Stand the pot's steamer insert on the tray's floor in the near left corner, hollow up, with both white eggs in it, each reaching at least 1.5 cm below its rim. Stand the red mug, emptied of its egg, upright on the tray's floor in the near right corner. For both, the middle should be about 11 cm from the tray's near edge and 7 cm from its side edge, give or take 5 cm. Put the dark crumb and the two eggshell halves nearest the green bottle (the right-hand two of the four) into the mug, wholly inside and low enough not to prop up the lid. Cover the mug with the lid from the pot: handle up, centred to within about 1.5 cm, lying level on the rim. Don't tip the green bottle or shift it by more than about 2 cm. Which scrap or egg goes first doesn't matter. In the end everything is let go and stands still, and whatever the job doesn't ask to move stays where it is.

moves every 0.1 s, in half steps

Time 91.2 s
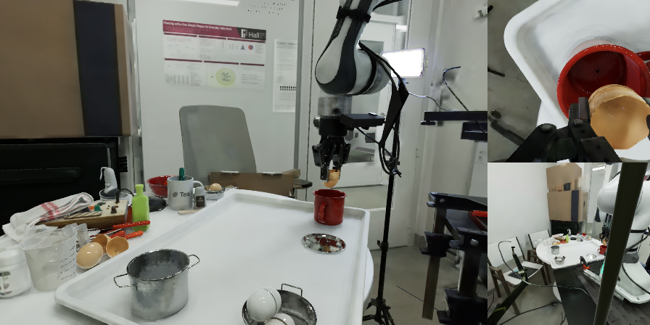C510 R560548445501600500418501443044e596395381

R499554506
R497566509
R495570509
R493568509
R493552509
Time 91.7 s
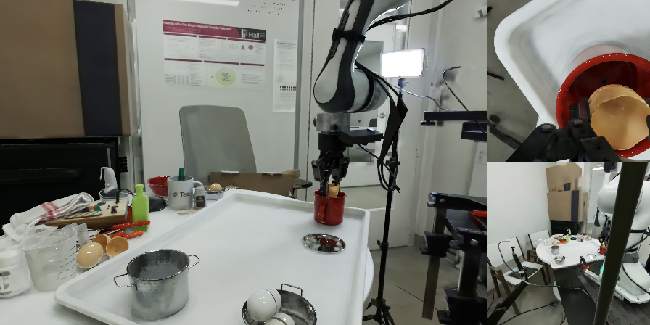C510 R560559446502600500418502442044e592401386

R493538507
R495522505
R494508503
R496502501
R496498499
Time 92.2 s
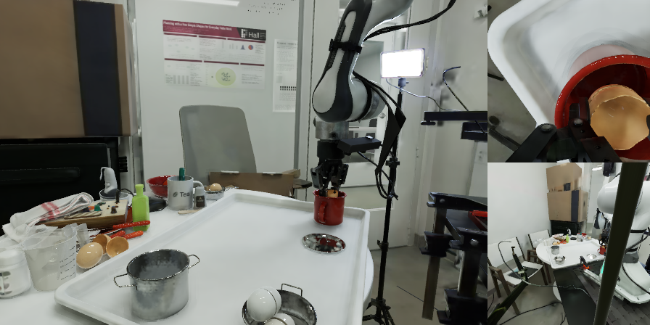C510 R560563447502600500418502442044e591405388

R497498496500502502514
R497496496500502502505
R497496496500502502505
R497498496
R502488489
